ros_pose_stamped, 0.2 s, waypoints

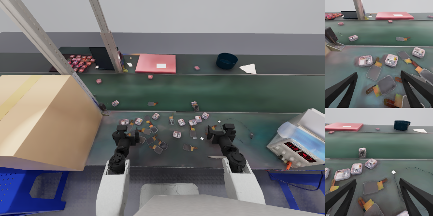R 440 -256 70, 94 -4 -35, -3 -100 2, 90. L 437 253 56, 92 3 -38, 2 -100 -1, 89. Base. Camera 159 60 675, 57 0 -82, -1 -100 0
right_pose: {position: {x: 0.4399, y: -0.2560, z: 0.0695}, orientation: {x: 0.822, y: -0.009, z: 0.569, w: 0.017}}
right_gripper: {position: 0.0896}
left_pose: {position: {x: 0.4371, y: 0.2530, z: 0.0556}, orientation: {x: -0.831, y: -0.007, z: -0.556, w: 0.011}}
left_gripper: {position: 0.0892}
base: {forward: 0.0000, left: 0.0000, turn_left: 0.000}

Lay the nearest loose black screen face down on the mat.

right_gripper: {position: 0.0897}
left_pose: {position: {x: 0.4370, y: 0.2529, z: 0.0555}, orientation: {x: -0.831, y: -0.007, z: -0.556, w: 0.011}}
base: {forward: 0.0154, left: -0.0257, turn_left: 0.000}
